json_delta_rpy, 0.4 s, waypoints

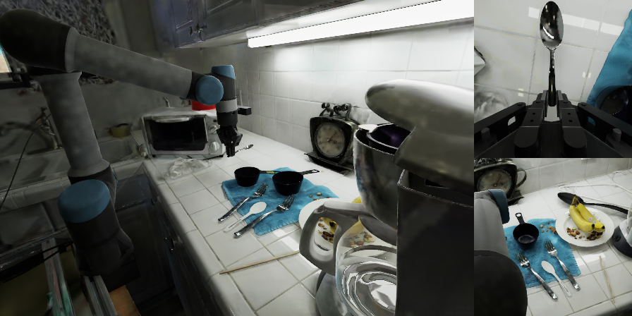R 484 46 82, 0 0 -100, 13 -99 0, 12. Camera 68 -681 402, 48 79 -39, 83 -55 -8

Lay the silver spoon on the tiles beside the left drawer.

{"arm": {"position": {"x": -0.1, "y": 0.0, "z": -29.5}, "rotation": {"roll": 0.0, "pitch": 0.1, "yaw": -0.1}, "grip": 0.02}}
